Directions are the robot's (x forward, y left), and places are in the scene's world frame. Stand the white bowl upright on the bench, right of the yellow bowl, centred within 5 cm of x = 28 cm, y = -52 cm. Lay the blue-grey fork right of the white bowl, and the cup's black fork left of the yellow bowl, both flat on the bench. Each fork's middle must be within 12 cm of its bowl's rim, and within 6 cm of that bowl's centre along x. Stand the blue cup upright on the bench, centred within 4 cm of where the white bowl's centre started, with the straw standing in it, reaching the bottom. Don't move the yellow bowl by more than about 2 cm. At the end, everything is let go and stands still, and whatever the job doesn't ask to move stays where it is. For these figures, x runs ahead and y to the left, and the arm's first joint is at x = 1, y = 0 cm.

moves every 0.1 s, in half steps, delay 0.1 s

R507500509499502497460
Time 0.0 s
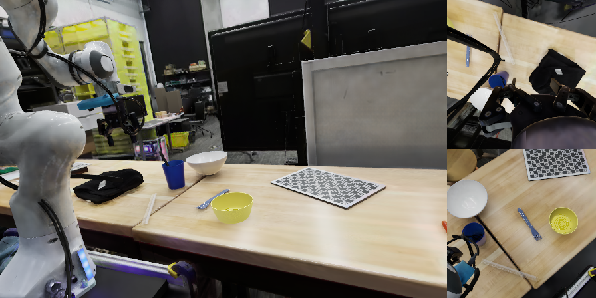C513 R402542494506600498403506524089e388431384

R518500517499504497460
R539502541496508492460
R561502561494514487462
R587508592490520480472
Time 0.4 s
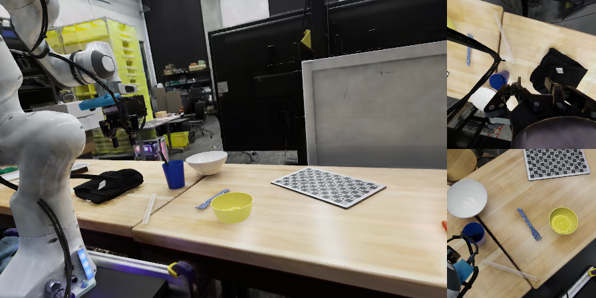C513 R405542496508600498404508525056e390431388

R605516613487524476482
R614528629483528475492
R620536637481530474500
R620548641481532474500
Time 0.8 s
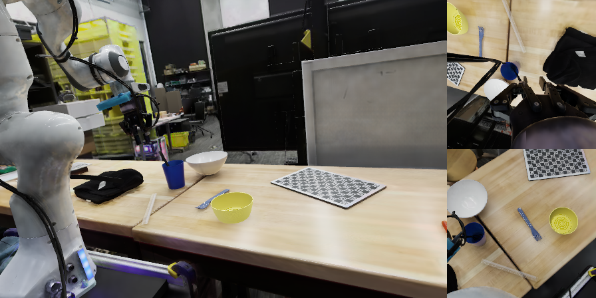C513 R421544511520598492409521535038e395433406

R622556644481532474500
R619564639482532473500
R618568634482532473500
R602564620485530476500
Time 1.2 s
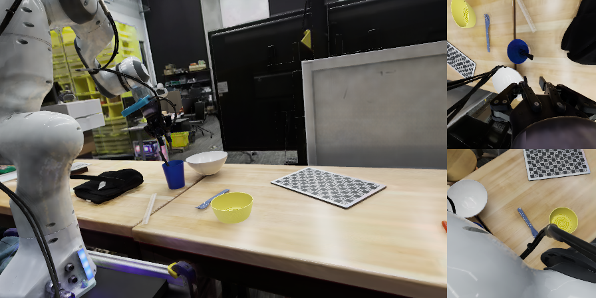C513 R438552529530594482418535545038e404443429

R588558607486526478500
R562540583489520482500
R546526563491516484500
R528508541494510487500
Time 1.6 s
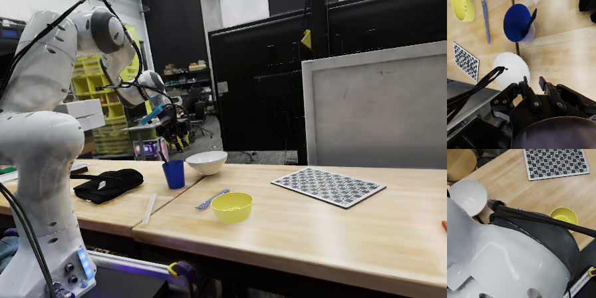C513 R449561541534590474426543551038e409456446

R517496525495506490500
R510490514496504492500
R507488505498504493500
R508490501498504493500
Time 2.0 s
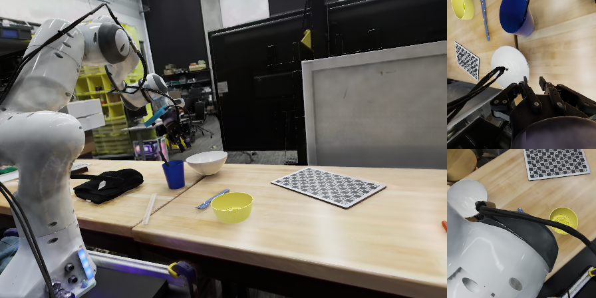C513 R450562544535590473427544552038e409461450

R507492498498504493500
R504496499498502495500
hold
hold
